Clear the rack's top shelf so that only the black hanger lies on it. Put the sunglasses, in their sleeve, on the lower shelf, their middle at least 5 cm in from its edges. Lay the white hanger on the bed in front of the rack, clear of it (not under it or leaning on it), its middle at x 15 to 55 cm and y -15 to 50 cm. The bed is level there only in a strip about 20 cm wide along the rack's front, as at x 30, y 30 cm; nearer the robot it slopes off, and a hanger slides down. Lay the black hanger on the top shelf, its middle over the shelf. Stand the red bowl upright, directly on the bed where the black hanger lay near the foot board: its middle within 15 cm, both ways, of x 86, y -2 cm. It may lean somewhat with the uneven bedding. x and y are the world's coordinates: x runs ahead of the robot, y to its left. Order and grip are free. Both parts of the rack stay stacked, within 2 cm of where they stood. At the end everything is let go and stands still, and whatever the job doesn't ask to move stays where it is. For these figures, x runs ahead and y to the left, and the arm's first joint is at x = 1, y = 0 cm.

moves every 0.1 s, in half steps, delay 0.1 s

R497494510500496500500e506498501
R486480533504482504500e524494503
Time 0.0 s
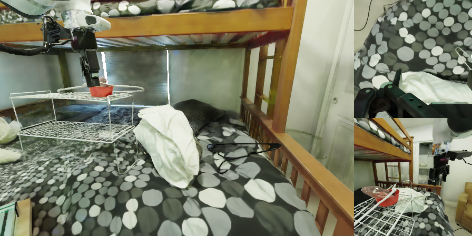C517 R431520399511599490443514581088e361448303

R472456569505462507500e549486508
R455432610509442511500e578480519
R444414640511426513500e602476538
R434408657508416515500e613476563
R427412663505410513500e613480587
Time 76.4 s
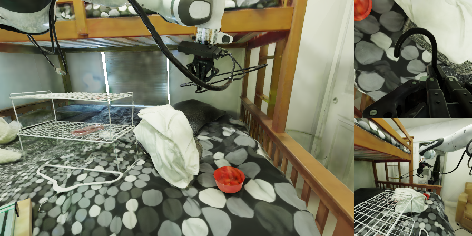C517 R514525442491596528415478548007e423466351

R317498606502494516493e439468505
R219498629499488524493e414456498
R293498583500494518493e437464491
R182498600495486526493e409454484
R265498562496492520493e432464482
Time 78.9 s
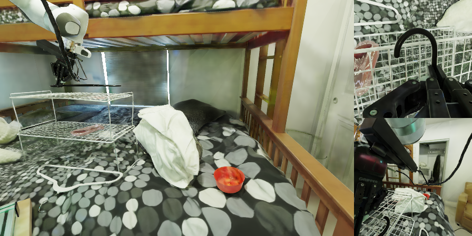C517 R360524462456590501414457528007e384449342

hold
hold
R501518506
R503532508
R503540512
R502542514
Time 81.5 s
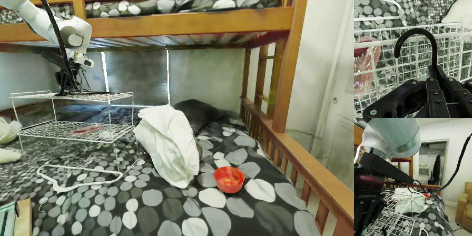C517 R361535466455590501414457528007e384451346

hold
R500498496
R500498496
R500498496
R500498496
R500498496
R500498496498500500519
R500496496498500500519
R500496496498500500519
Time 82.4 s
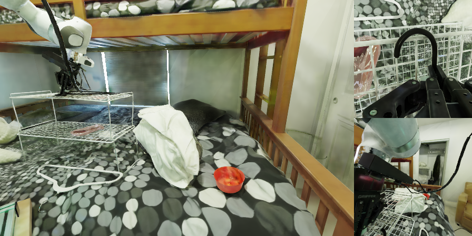C517 R361534466455589501414457528016e384451347

R502498496498500500510
R513478493
R523456491
R517428474503502488511
R507408455506502481511
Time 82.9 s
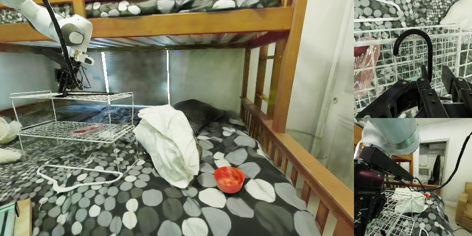C517 R362530465455590500414457527028e384450344

R490398430509502471522
R473394416510500469513
R467400406512500467523
R467410402512502467514
R481444423509502475511
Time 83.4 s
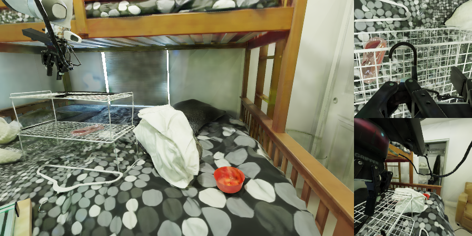C517 R359510455472596505407472524057e383446332

R492476447506504485505
R503502470503504492500
R508516483500504496500
R507516491
R507512493
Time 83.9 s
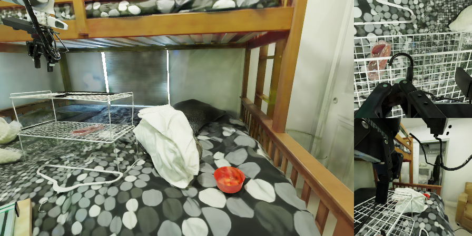C517 R357506449477597507406476524062e382445324

R504506496
hold
hold
R500496500
hold
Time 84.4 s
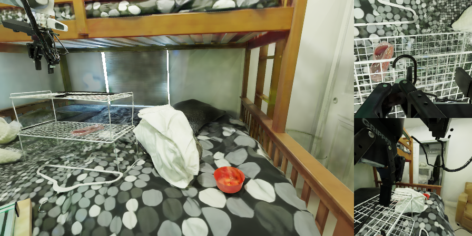C517 R358507448478597508406477525062e382445323

hold
hold
hold
hold
hold
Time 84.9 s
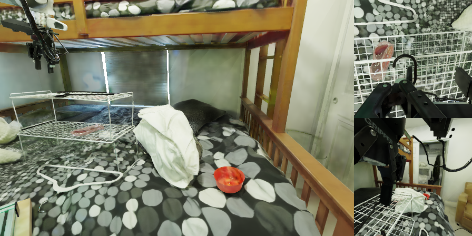C517 R358507448478597508406477525062e382445322

hold
hold
hold
hold
hold
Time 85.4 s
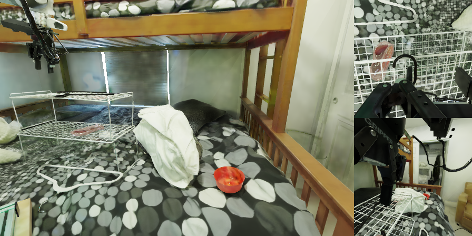C517 R358507448478597508406477525062e382445322

hold
hold
hold
hold
hold
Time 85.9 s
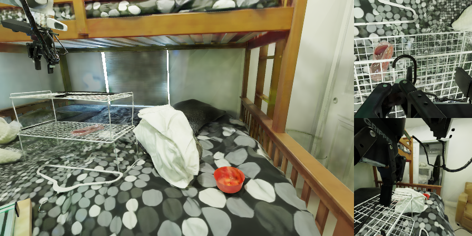C517 R358507448478597508406477525062e382445322

done
